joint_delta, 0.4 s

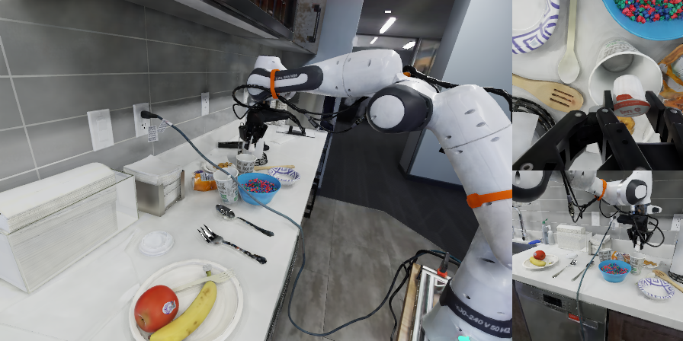R joints -5 42 -8 -61 5 112 -2, 778 -140 169, 13 -3 -99, 18 98 -1, 36. Camera 202 643 491, 51 -76 -40, -79 -60 11

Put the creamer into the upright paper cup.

R498510503518503495494464
